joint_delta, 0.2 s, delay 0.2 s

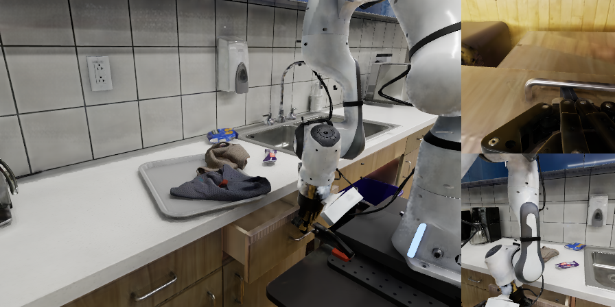R joints -13 36 4 -146 -144 159 131, 322 -42 -115, 23 -20 -95, 0 98 -21, 1. Camera -122 649 397, 71 -63 -32, -67 -75 0

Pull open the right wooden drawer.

R417498513462448563483499
